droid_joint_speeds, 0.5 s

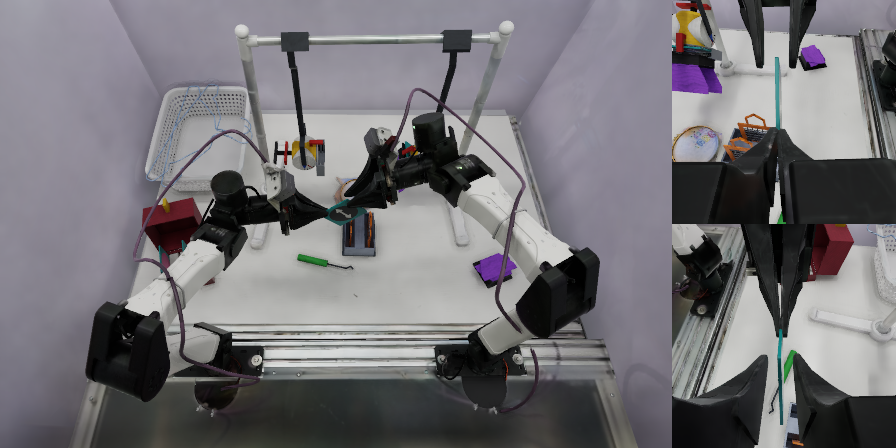R joints 27 88 81 -27 -67 -32, 261 2 299, -15 97 -21, 99 15 0, 23. L joints -20 67 41 23 62 3, 252 59 261, 15 -99 -3, -99 -15 0, 3. Camera -177 35 956, 50 0 -87, 0 -100 0

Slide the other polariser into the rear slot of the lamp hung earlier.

[0.00, 0.00, 0.00, -0.01, 0.00, -0.01, 1.00, 0.00, 0.00, 0.00, 0.00, 0.01, -0.01, 1.00]
